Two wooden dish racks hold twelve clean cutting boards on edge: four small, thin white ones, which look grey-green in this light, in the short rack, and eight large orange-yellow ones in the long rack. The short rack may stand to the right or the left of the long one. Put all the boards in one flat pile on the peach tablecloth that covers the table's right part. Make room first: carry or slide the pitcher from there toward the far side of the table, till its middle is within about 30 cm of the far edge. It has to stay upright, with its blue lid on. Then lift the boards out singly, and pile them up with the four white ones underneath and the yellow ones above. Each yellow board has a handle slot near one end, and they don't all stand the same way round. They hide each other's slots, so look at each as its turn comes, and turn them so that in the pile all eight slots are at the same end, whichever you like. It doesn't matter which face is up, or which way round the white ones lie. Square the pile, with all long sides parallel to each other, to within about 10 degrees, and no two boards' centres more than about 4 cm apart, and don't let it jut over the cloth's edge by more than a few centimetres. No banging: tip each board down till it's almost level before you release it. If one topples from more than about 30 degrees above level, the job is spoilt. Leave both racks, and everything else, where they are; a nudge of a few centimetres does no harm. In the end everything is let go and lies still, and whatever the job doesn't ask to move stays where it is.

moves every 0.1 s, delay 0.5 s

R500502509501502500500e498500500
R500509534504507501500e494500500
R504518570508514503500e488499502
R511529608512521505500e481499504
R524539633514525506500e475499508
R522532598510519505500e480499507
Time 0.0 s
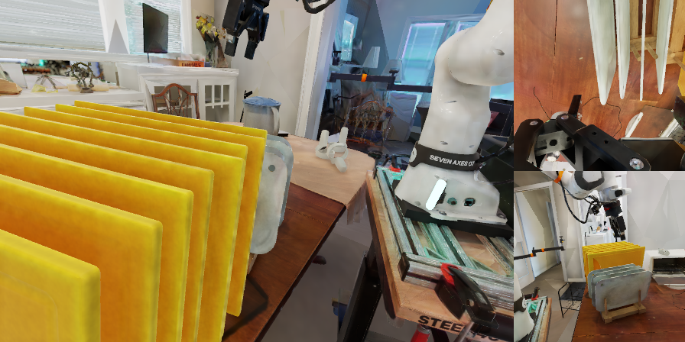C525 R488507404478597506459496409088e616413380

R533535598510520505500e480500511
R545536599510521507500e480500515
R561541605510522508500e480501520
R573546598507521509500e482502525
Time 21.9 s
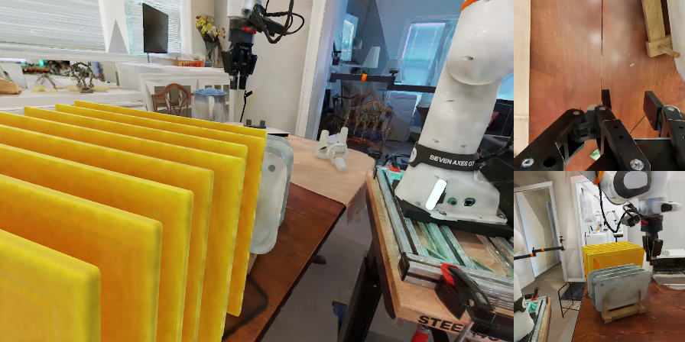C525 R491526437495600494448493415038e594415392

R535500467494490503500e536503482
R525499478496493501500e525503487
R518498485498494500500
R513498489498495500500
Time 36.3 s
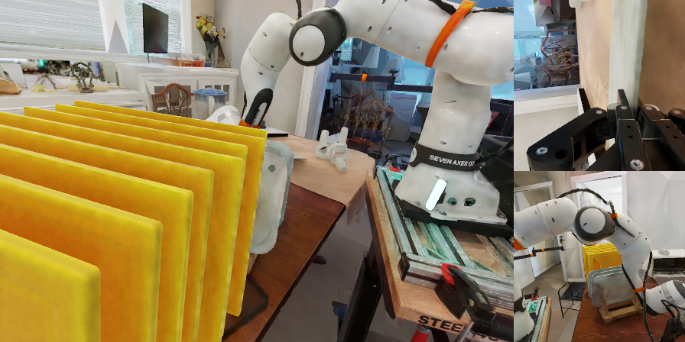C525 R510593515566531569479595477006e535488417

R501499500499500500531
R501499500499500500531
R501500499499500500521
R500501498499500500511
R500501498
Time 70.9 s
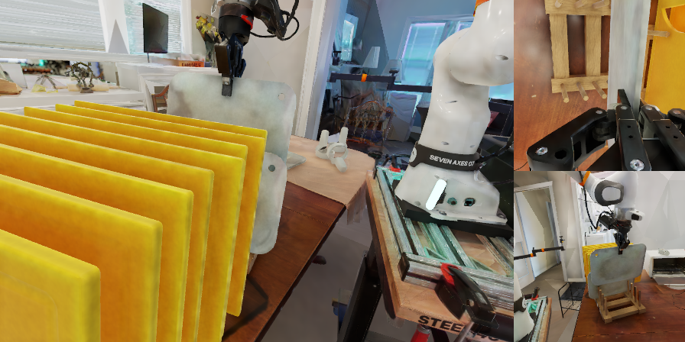C525 R483525396493597475472474408006e595414388

R512490546511505496493
R510491535508504497493
R509496536509505497493
R509500539510505496493
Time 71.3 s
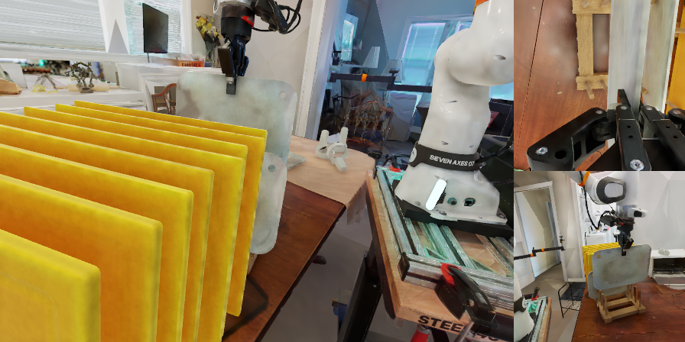C525 R485524406496599486468486406006e596414388

R510504544511505495493
R507504535508504496493
R505509536508505496493
R503513538509505495493
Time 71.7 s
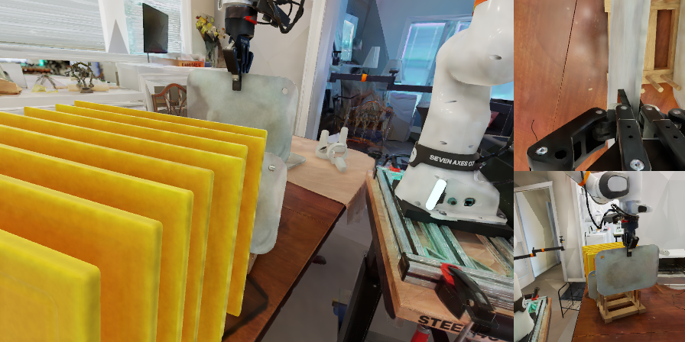C525 R488523417500600496464496407006e596414389

R503517543511505495493
R501514534508504496493
R500516535508504496493
R499517538508504496493
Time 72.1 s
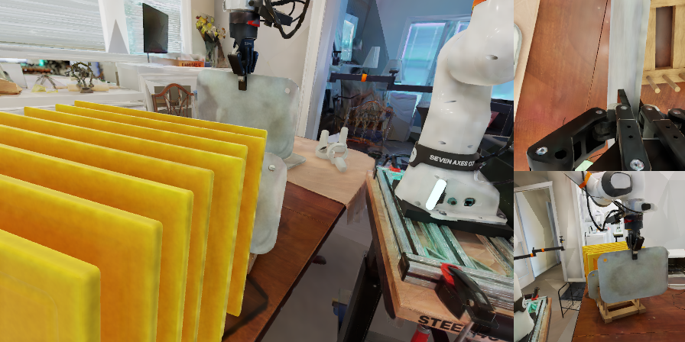C525 R492525429504600507459509409006e595414390

R499519543510505496493
R498516535507503497493
R498517536508503497493
R498518538509504496493
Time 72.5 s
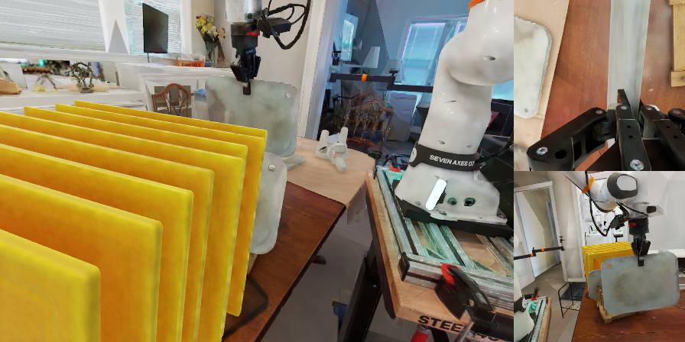C525 R494529439511598517456520413006e591415392

R499521543510504496493
R498517534507503497493
R498519535507503496493
R498519538508503496493
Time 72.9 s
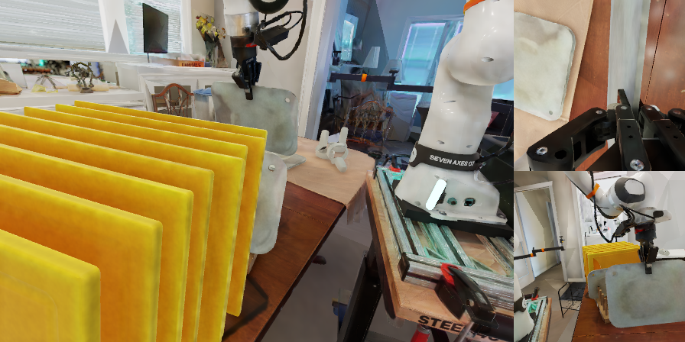C525 R496533449516596524453529417006e586417395

R500521543510504494493
R499518534507503495493
R500520535507503494493
R502520537508504493493
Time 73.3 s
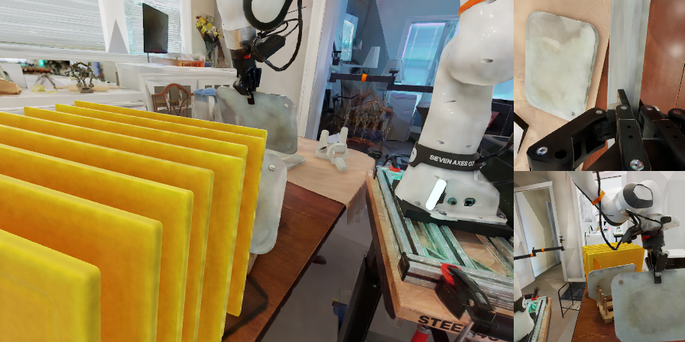C525 R498539460523592532451540422006e579420399

R504521542510504492493
R502517533508503494493
R502519534508503493493
R503519536508504492493
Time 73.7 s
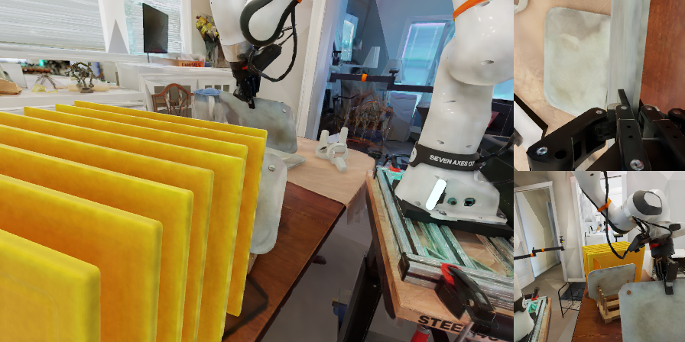C525 R499544471528588539450548428006e573424403

R504521540509504491493
R502517532507503492493
R502520533508503492493
R503521535509503491493
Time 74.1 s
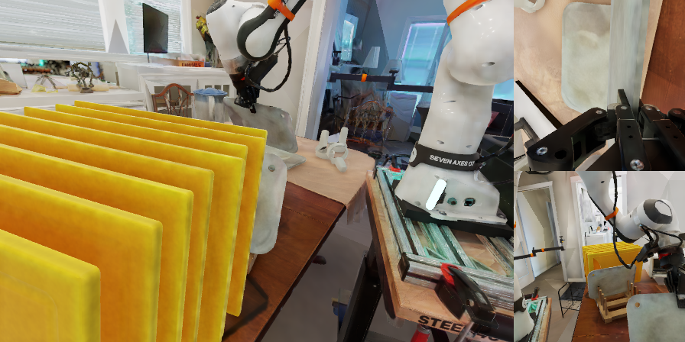C525 R500550481535582545450557435006e566429406

R504523539511503489493
R503519531509502491493
R503523530509502490493
R504525530510502489493
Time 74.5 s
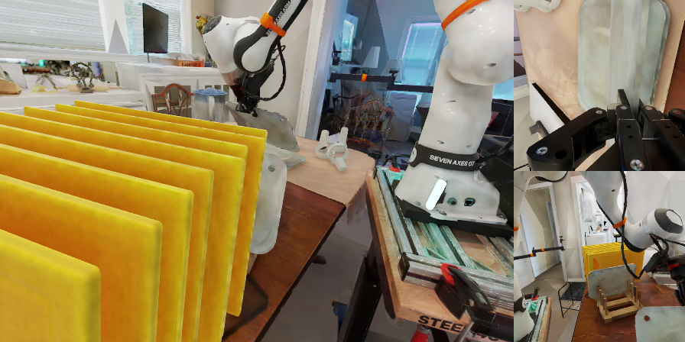C525 R502554490541577549451564441006e560434410

R506528534512503487493
R504522527510502490493
R505529522511501489493
R507533518512500487493
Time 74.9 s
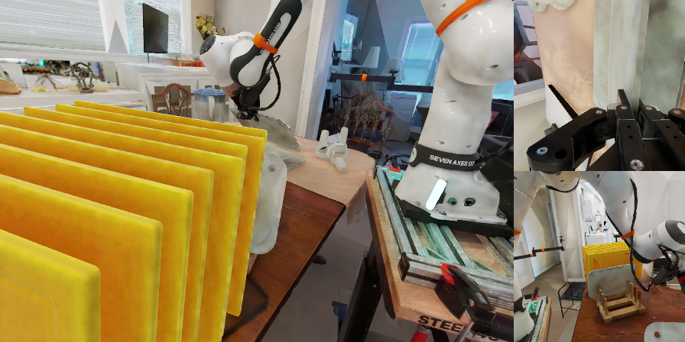C525 R504561501549569553454572449006e553444414

R508535515513499486493
R507536513513499486493
R505533511512499487493
R503527510510499489493
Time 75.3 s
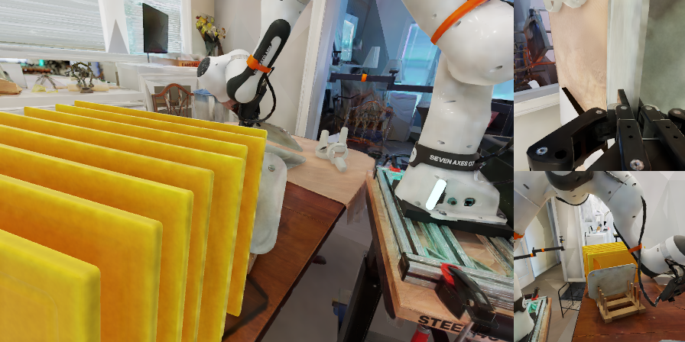C525 R507569509556559558459580457006e546455416

R501521509508499491493
R501514508507499492493
R501510506506499493493
R501508505505499493493
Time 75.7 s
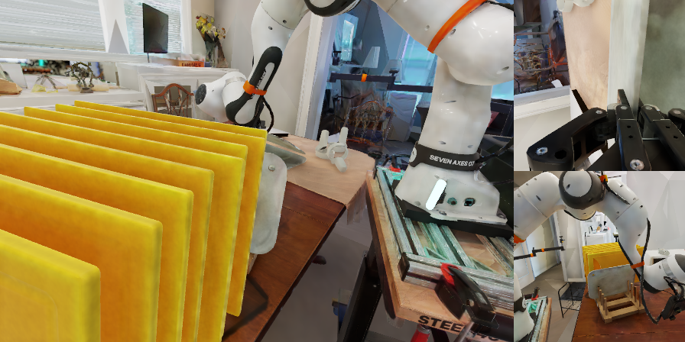C525 R510578512561548563467588466006e540466416

R502508503504499494493
R502508503503499494493
R503509503503499494493
R503510502503499495493
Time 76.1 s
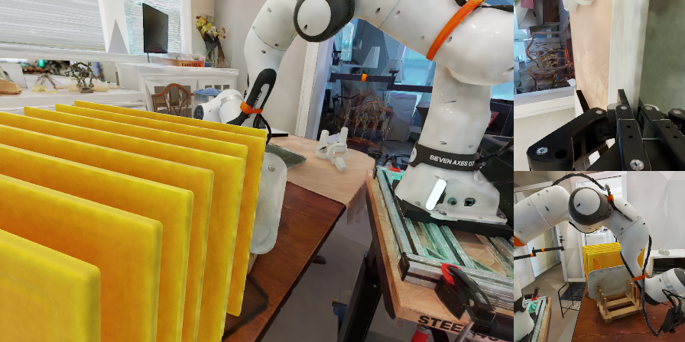C525 R510586514564539566472592473006e536477416

R503508502502499495493
R503506501502499496493
R503504501501499497493
R503503500501499497493
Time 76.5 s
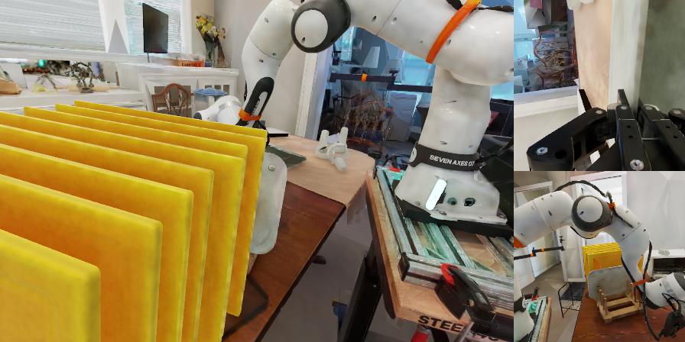C525 R510588514565536567475593475006e535482416

R503502500
R503502500
R503502500
R502501500
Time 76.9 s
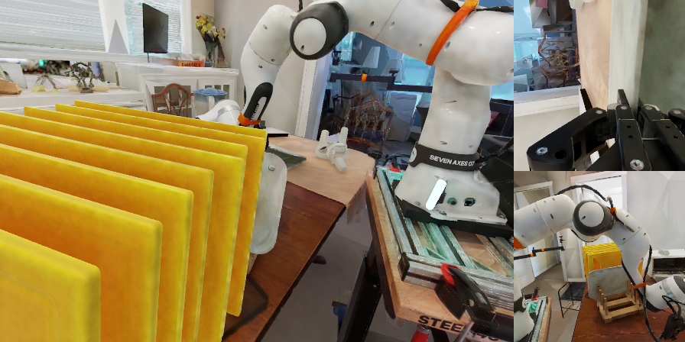C525 R510590515566533568477594476006e535485415

hold
hold
hold
hold
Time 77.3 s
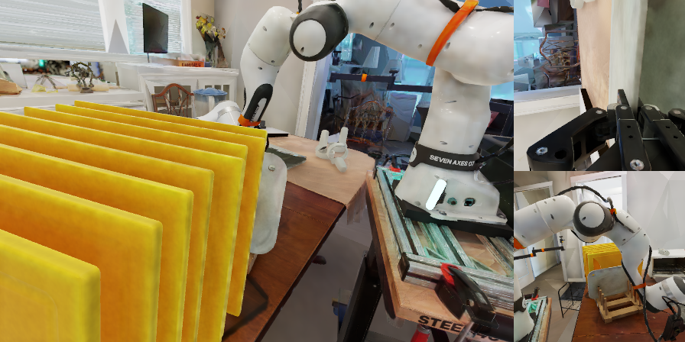C525 R510590515566532568478595477006e535485415

hold
hold
hold
hold
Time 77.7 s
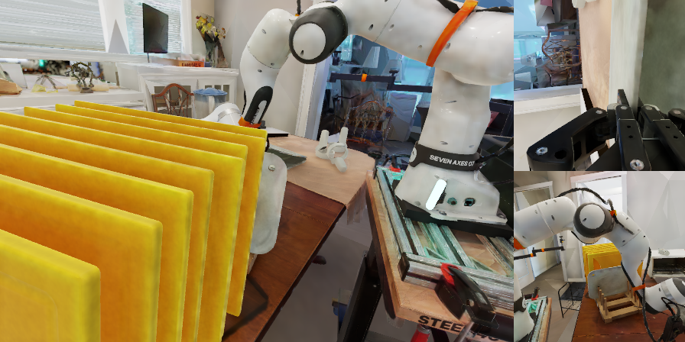C525 R511591515566531569479595477006e534487415

R501500500499500500531
R501500500499500500531
R500500500499500500531
R500501499499500500521
R500501499499500500511
R499501498
R499501498
R499501498
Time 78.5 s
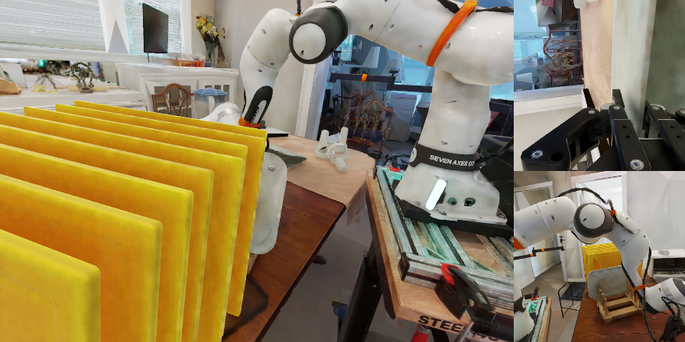C525 R511590515566531569479595478027e534486415

R500501499
R500501499
hold
hold
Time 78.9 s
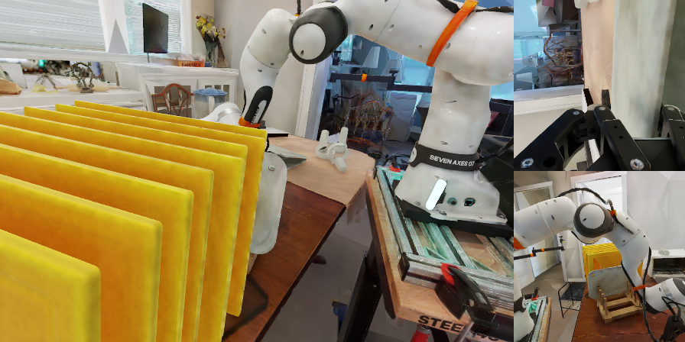C525 R511590515566530569480595477038e535486415

hold
R499509498495500505500
R498517497490500509500
R497521496487501512500
R500521495484501514500
R496516489486502512500
R493512483489502509500
R488508477492501507500
R484508473494501506500
R483493472490501509500
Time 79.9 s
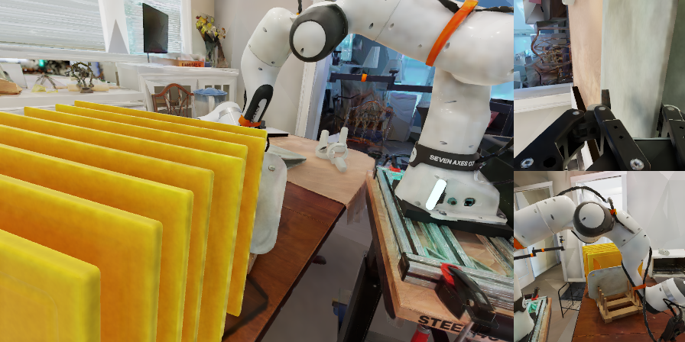C525 R509594515563540567473592470038e535485416

R482478472486501513500
R488462460484499514500
R497453448484497515500
R507453434483496514500
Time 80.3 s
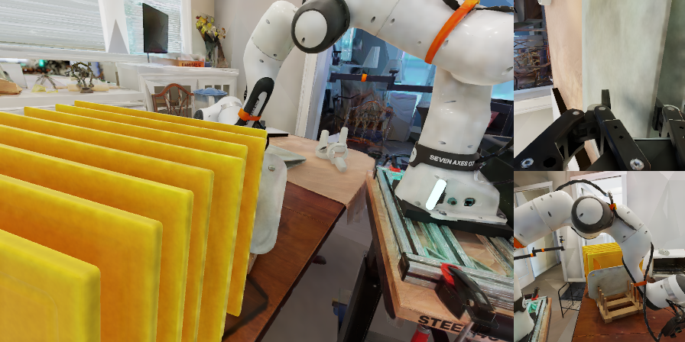C525 R505596511560549563467587464038e537480418

R514456425482495514500
R518458421482494514500
R520459420482494514500
R520458421482494513500
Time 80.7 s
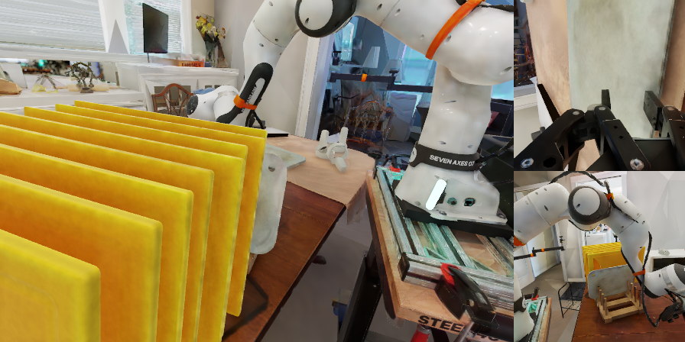C525 R498590504555559559461581456038e538472416

R520458423482494513500
R518457425482494513500
R517457427483494513500
R516456429483494513500
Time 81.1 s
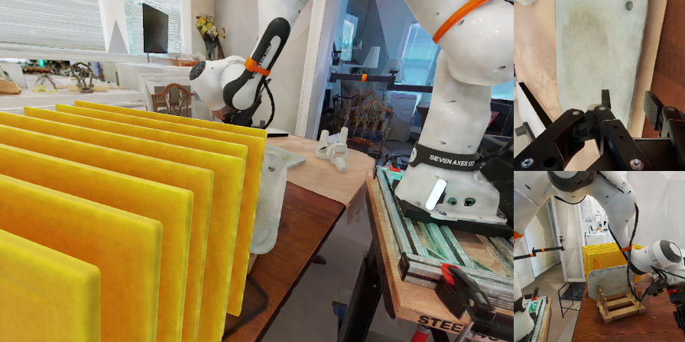C525 R497576486543573552455568443038e548448411

R515456430483494513500
R514456432483494513500
R513456433483494512500
R513456435483494512500
